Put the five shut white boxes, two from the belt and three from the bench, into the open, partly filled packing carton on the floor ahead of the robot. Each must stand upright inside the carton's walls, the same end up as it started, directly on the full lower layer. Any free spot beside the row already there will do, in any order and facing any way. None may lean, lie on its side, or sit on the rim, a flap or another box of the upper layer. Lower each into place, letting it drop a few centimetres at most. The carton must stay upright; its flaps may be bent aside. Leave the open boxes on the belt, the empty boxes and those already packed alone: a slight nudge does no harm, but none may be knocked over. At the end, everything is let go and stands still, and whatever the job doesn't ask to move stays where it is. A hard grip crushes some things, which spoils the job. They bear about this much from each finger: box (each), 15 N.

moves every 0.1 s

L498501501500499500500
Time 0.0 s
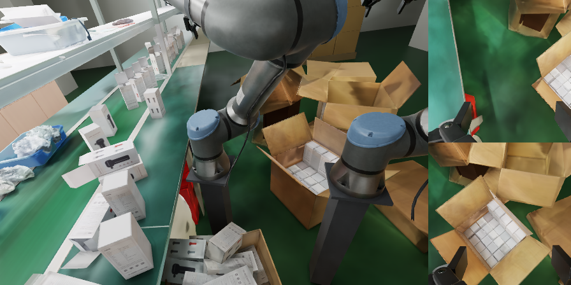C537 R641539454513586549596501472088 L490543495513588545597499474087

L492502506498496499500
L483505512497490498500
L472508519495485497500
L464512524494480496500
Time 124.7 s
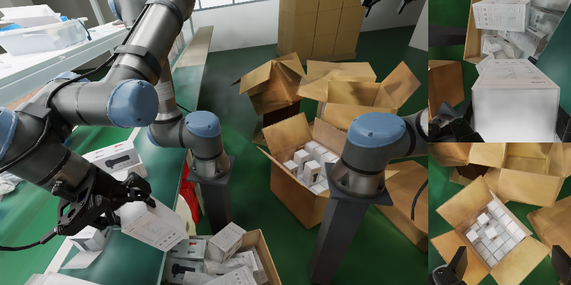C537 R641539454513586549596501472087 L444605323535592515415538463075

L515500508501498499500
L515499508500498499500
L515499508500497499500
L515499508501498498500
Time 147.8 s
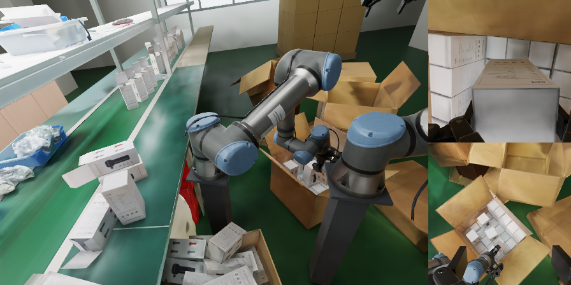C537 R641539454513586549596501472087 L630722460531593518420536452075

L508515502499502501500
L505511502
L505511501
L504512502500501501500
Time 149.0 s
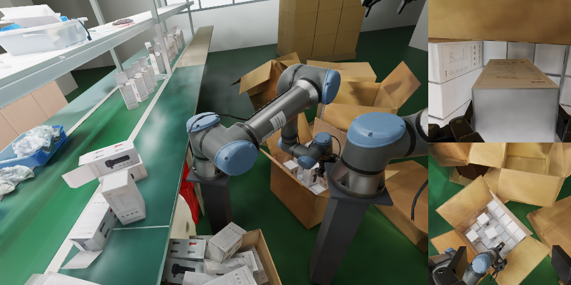C537 R641539454513586549596501472087 L637737463530594515417534456075

L503513501
L504516501500502500500
L504516502
L504516501500502500500
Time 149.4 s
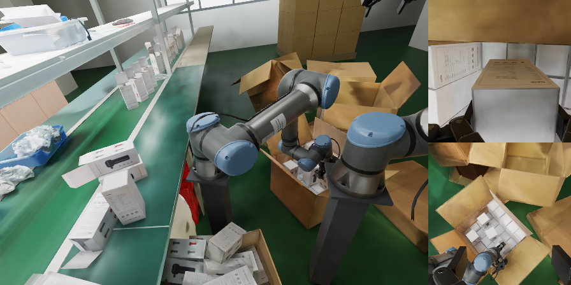C537 R641539454513586549596501472087 L638742464531594515416534458075

L504517502
L503516501500502500500
L504516502
L502512501500502501500
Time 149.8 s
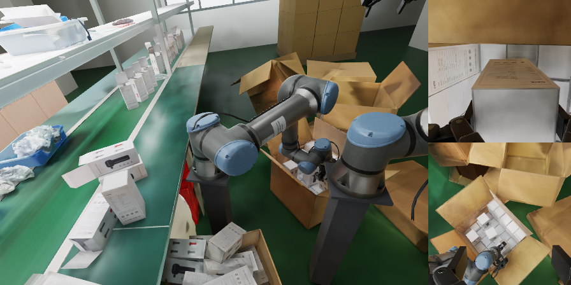C537 R641539454513586549596501472087 L640748464531594515415534460075

L503509501497501505500
L503507501495501509500
L505508502494500512500
L506507503494500513500
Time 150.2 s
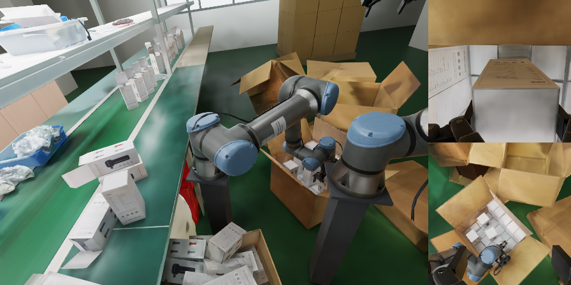C537 R641539454513586549596501472087 L641751465520598509411522459075

L506508503494500513500
L507507503494500512500
L505506502496500509500
L502507500497500507500
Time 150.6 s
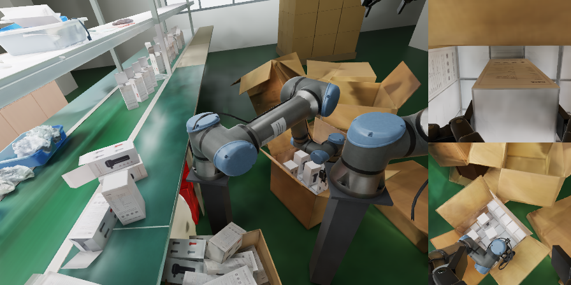C537 R641539454513586549596501472087 L643754466506600502409507458075

L500504500499500504500
L500503499
L499501499500500500513
L500501499500500500513
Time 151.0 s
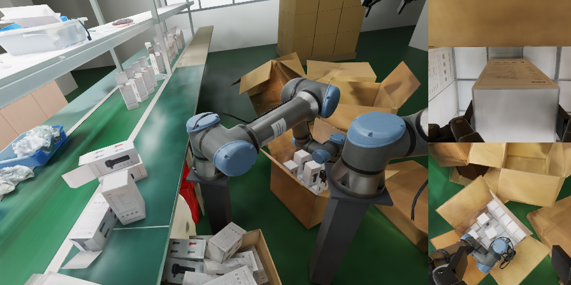C537 R641539454513586549596501472087 L643755466504600502409504458080

L499500500500500500512
hold
hold
hold
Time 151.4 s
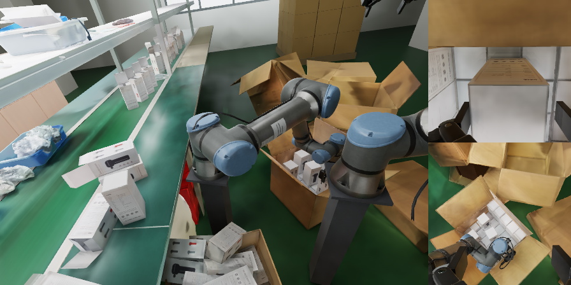C537 R641539454513586549596501472087 L643755466504600502409504458087

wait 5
L501494500
L501488500
L501485500
L500485499
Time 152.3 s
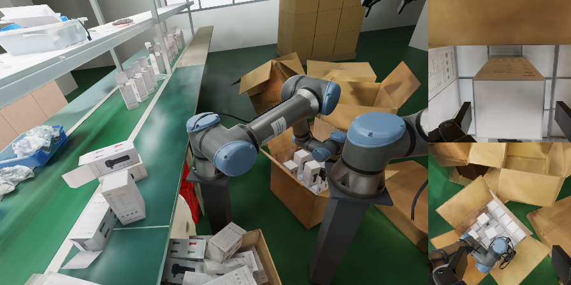C537 R641539454513586549596501472087 L643751466504600502409504458087

L500485499
L500485499
L500485500
L500485500
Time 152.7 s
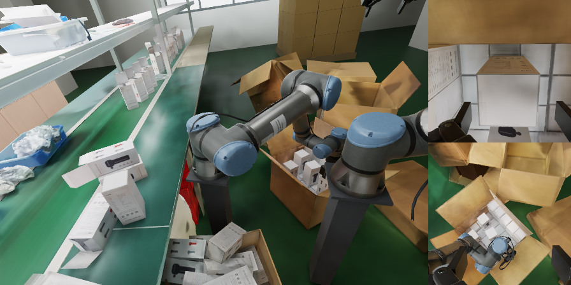C537 R641539454513586549596501472087 L643745466504600502409504458087

L500486500
L500492499
L500497499
hold
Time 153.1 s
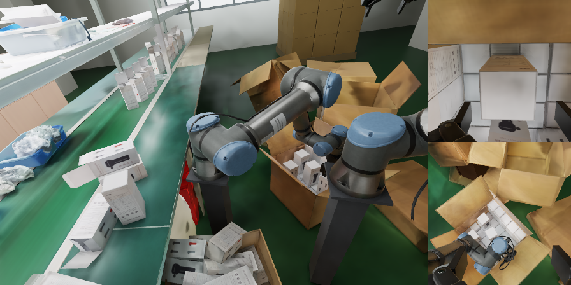C537 R641539454513586549596501472087 L643743466504600502409504458087

hold
L499496499
L494485499501498502500
L486468498503496504500
L476451496505495507500
L467437492507494508500
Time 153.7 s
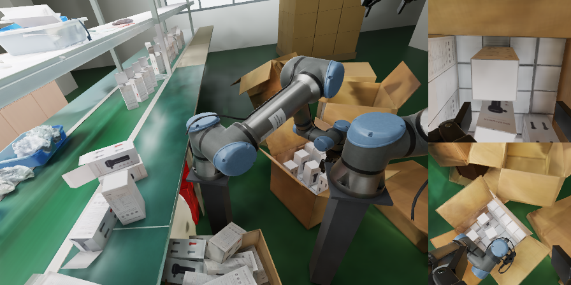C537 R641539454513586549596501472087 L636730465498600506411501454087

L456426489508493509500
L445417485510492510500
L434411482511492510500
L424409478512492511500
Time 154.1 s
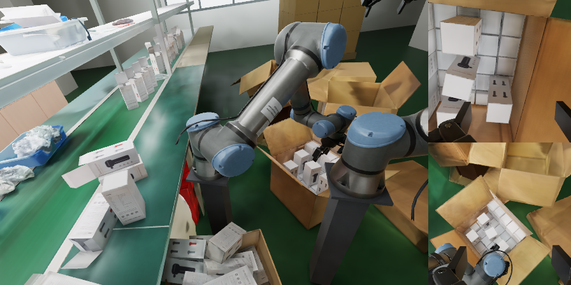C537 R641539454513586549596501472087 L615699459484597518416496445087

L414411475513492510500
L407415472514492510500
L402422471515493509500
L402430471514494508500
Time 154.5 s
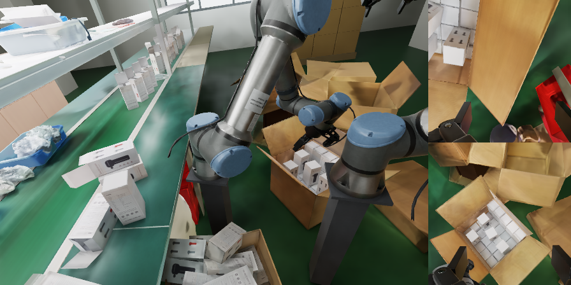C537 R641539454513586549596501472087 L580669449470590532423497437087

L404441473514495507500
L411451475513495506500
L421462479512496505500
L434471482509497503500
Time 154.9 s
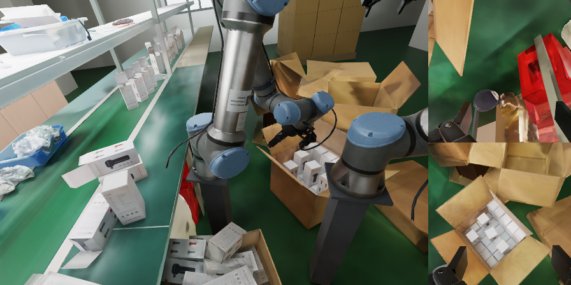C537 R641539454513586549596501472087 L548651441461581544426502432087

L451481487507498502500
L470489492504499502500
L487496497
L497499499
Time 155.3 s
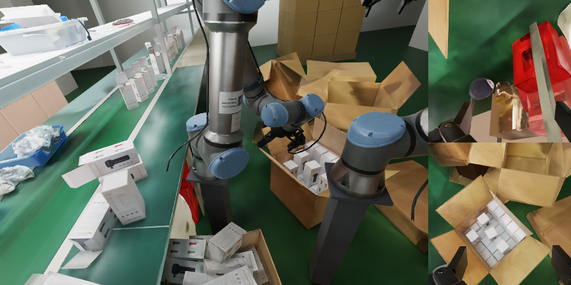C537 R641539454513586549596501472087 L537647438459578548427504432087

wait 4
L502499498500501499500
L505495491500502498500
L511490480500505497500
L515484467500507496500
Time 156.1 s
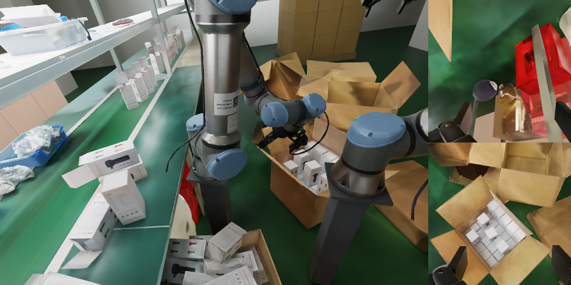C537 R641539454513586549596501472087 L540645433463579549425505435087

L517479456500510494500
L515474446499511492500
L510470437498513492500
L502466430497515491500
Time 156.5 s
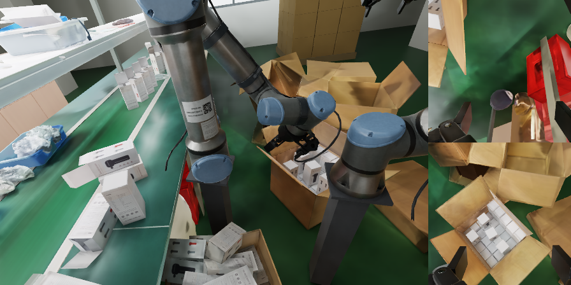C537 R641539454513586549596501472087 L544635413478582553416512446087

L492464426496516491500
L480463425495516491500
L468463427494516492500
L456464432494517493500
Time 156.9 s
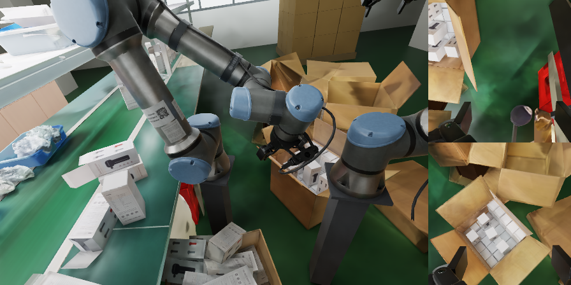C537 R641539454513586549596501472087 L536621386498587550409518464087

L447465441493517494500
L439467452492516495500
L435470465492515496500
L434474477492515497500
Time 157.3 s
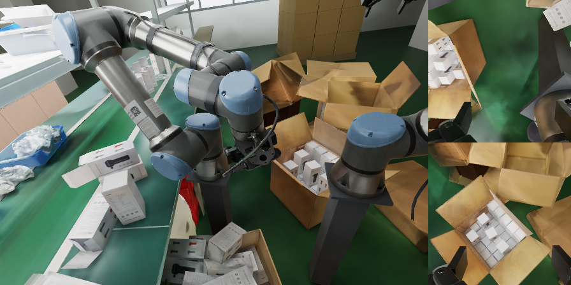C537 R641539454513586549596501472087 L513610369513591540404521481087

L438478487493514498500
L443482496494512498500
L451486502495510499500
L460489506495508500500
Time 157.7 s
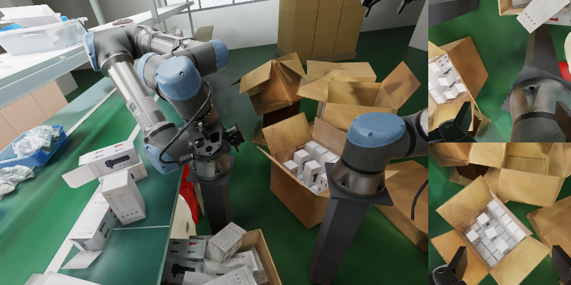C537 R641539454513586549596501472087 L493603368520593531403522494087

L471492507496506501500
L483495505498504500500
L493498502
L498500500
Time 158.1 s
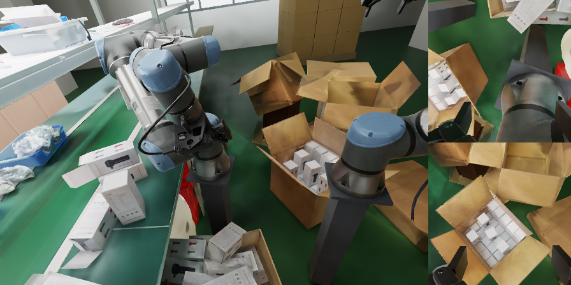C537 R641539454513586549596501472087 L487602370521594527402522499087

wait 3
L498500498500501501500
L494500492499506502500
L487500483498513503500
L478500474496520504500
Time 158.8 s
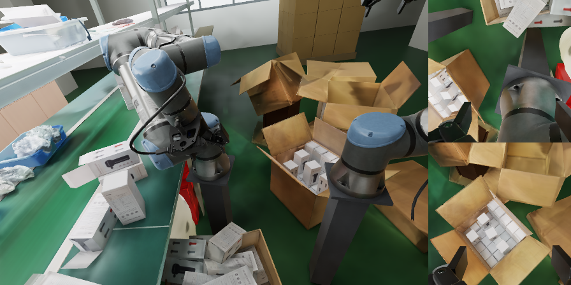C537 R641539454513586549596501472087 L484602366521595524402520508087

L468500469496526506500
L457500466496531508500
L446500468496534509500
L436501472496536509500
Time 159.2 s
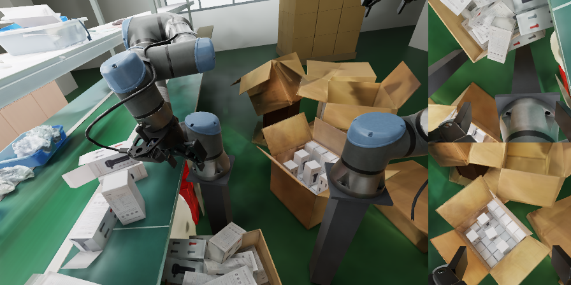C537 R641539454513586549596501472087 L467602354518598510411512545087

L428501479497538510500
L423501488498538510500
L422501498499536510500
L425502507499534509500
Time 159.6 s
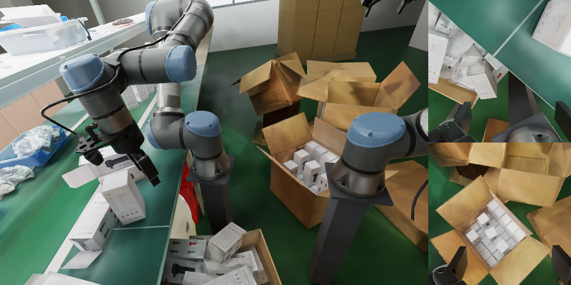C537 R641539454513586549596501472087 L439602351509600501441504580087

L431502513500531508500
L442502516500526507500
L456501515500519505500
L473501511500512503500
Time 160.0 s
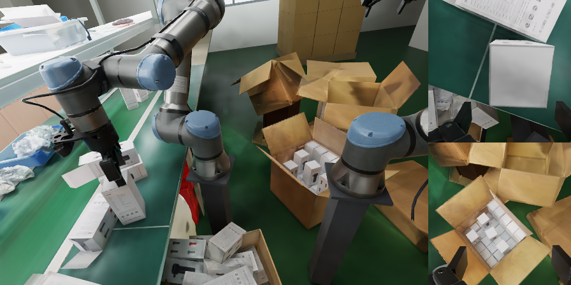C537 R641539454513586549596501472087 L419603357501600500468500595087

L488500505500505501500
L497500501
hold
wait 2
L496504498
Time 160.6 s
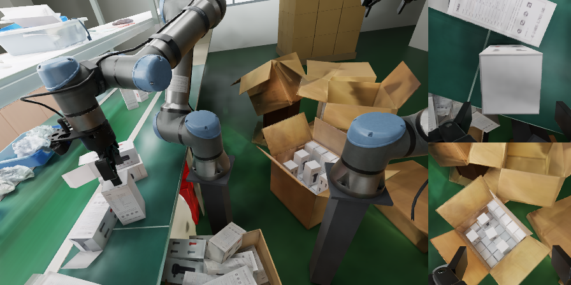C537 R641539454513586549596501472087 L417603357500600500470500596087

L493509496
L493512497
L495513498
L495512499
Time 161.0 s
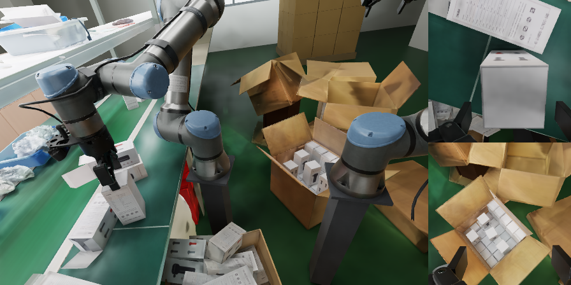C537 R641539454513586549596501472087 L415607356500600500470500596087

L495513499
L495512500
L496512500
L497508500
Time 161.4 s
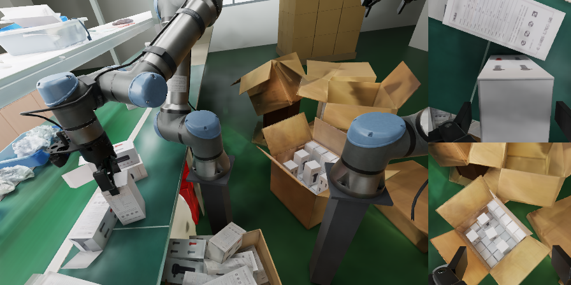C537 R641539454513586549596501472087 L413611356500600500470500596087

L498507500
L498506500
L498506500
L498505500
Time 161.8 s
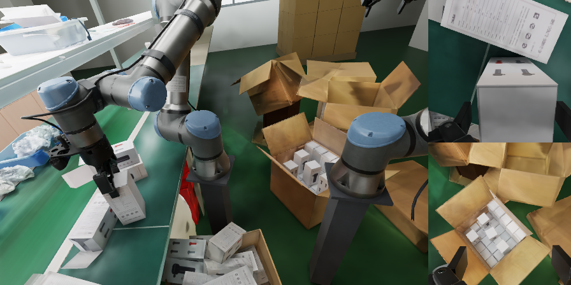C537 R641539454513586549596501472087 L412613355500600500470500596087

L499503501500500500482
L500502501500500500482
L500501501500500500483
hold
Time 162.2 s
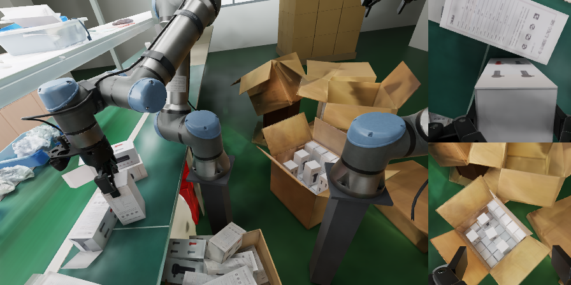C537 R641539454513586549596501472087 L412613355500600500470500596070

hold
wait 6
L501500500498500500500
L501500500496500499500
L501498500493500498500
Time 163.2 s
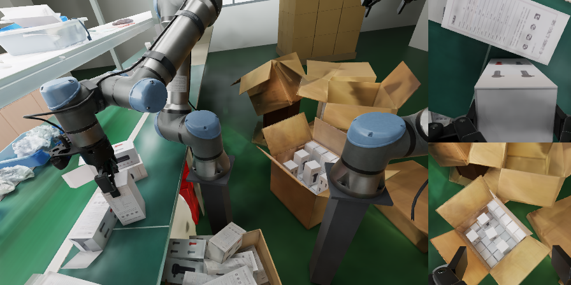C537 R641539454513586549596501472087 L412613355500600496470504595070

L501497499491500497500
L501496499490500496500
L500496499490500496500
L500496499491500497500
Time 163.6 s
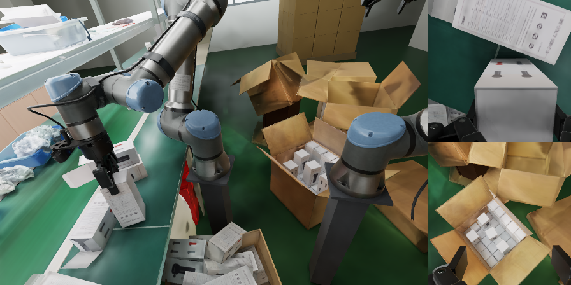C537 R641539454513586549596501472087 L412612355505599484471516594070

L500496499491500498500
L500495499492500498500
L500495500492500498500
L501494499494500498500
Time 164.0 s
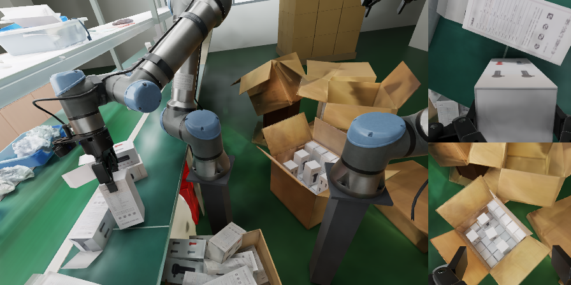C537 R641539454513586549596501472087 L412610355507596475472527592070

L501494499494500498500
L500492499495500498500
L499491500496500499500
L499490499497500499500
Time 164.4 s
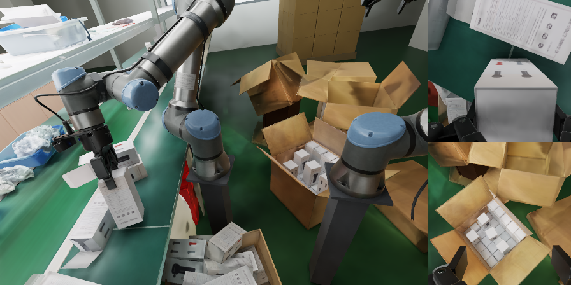C537 R641539454513586549596501472087 L413608355509595469472532590070

L500490499
L500493499
L500496500
hold
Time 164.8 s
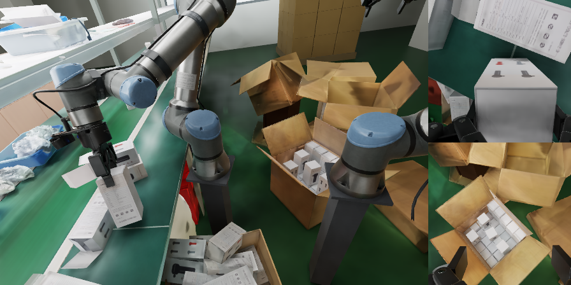C537 R641539454513586549596501472087 L413606355510594468472533590070

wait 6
L506500498499499500500
L512500497499497500500
L517500496498496500500
L516500496499496499500
